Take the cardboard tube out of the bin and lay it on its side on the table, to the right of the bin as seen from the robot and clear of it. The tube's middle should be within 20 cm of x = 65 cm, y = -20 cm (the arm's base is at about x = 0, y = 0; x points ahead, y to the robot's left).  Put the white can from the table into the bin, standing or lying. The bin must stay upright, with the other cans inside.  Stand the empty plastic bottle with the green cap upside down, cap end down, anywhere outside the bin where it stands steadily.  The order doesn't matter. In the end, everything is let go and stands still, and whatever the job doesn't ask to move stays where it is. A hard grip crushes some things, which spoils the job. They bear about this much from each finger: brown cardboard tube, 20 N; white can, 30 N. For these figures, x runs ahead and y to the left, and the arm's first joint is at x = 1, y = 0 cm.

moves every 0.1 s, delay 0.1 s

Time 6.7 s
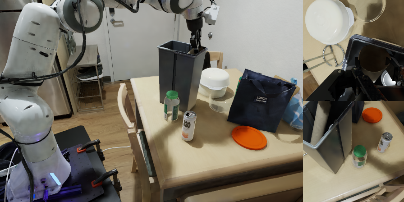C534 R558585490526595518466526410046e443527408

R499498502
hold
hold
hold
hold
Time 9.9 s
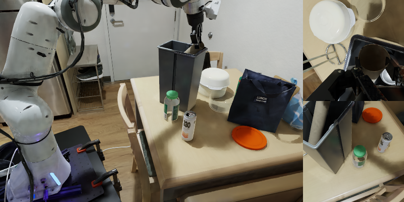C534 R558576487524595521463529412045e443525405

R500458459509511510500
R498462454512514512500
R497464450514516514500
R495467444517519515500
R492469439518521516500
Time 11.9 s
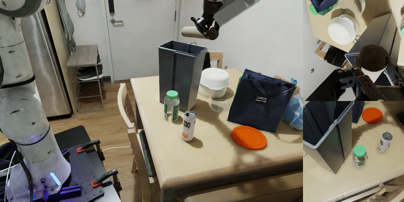C534 R555550439518581555416542466045e427508375

R499500498
R501501497
R502501497
R502502498
R502502499
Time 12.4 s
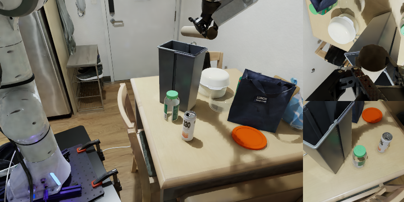C534 R555550438519581555416542467045e426508375

R501501499
hold
hold
hold
hold
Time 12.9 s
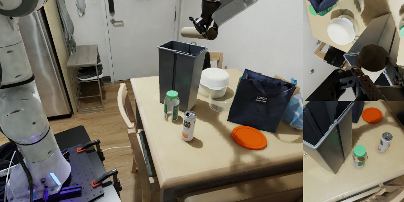C534 R555550438519582555415542467045e427508375

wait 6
R510502487499503504500
R518504474498505509500
R529507455495508515500
R538509442494510520500
R547516435493511522500
R552522435493511523500
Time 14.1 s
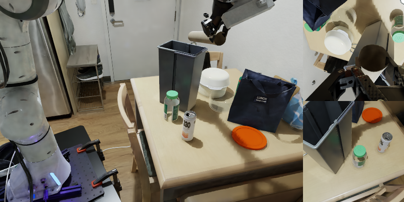C534 R562552421511587548407526475045e437513376

R551538447495510520500
R551551458497508517500
R543561476499505511500
R533571489501503507500
R524576498503501504500
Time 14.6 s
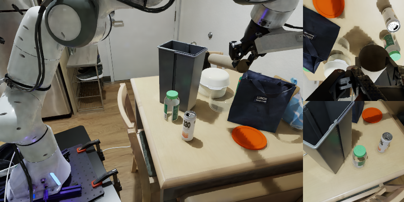C534 R577574402498591541401504487045e459529377

R520576502505500501500
R515577502507500500500
R511578502509500499500
R507579502511500499500
R505580501513500499500
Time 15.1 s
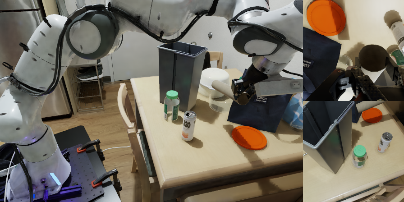C534 R584605402497591541401502489045e466537378

R502581501515501500500
R500581500517502500500
R499581499518502500500
R498580500519502499500
R499572501518502498500
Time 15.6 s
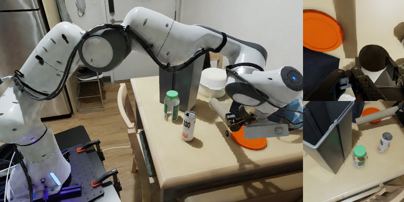C534 R584638401496585553400501492045e472545376

R500564502517502498500
R501548503514502498500
R503534504511501497500
R505522504509501497500
R507515505508501497500
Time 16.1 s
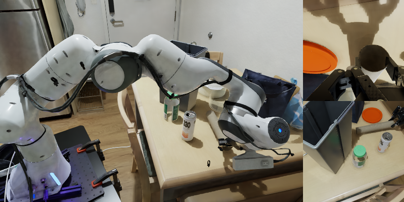C534 R581661400496579562400500494045e477555373

R508514505507501497500
R509515505507501496500
R509510504507500496500
R509505503506500497500
R509501503506500497500
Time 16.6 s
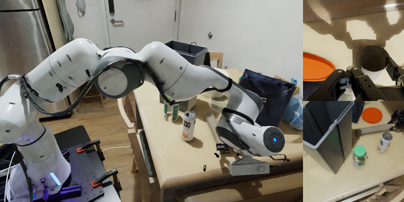C534 R581665400497578562400501494045e478557372

R508501503506500497500
R507501503506500497500
R507501503506500497500
R506501502505501498500
R504501501503501499500
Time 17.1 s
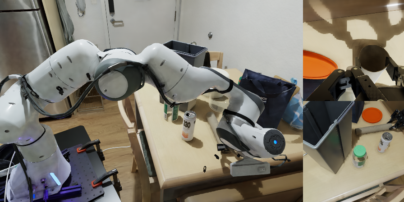C534 R583665401499575566400503495045e478558371

R502501501
hold
hold
hold
hold
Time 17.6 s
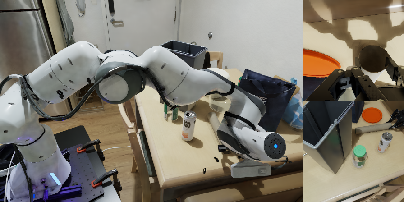C534 R584665401499575566400504495045e479559370

hold
R499500500500499500525
R499500500500499500525
R499500500500499500521
R500497500500500500511
